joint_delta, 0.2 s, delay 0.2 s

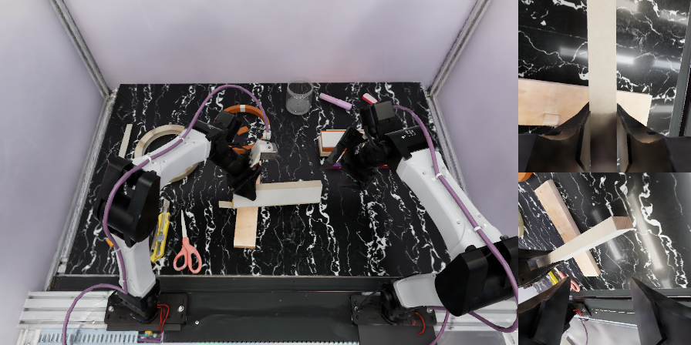R joints 16 78 74 -57 -10 52, 280 -160 204, 41 29 -87, -44 -77 -47, 62. L joints -29 109 82 -49 43 41, 284 41 99, -17 -68 -71, -93 -13 34, 22. Camera -174 7 949, 52 2 -85, 1 -100 -2

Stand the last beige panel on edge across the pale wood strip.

R484484474463423249499 L487427442536399651478
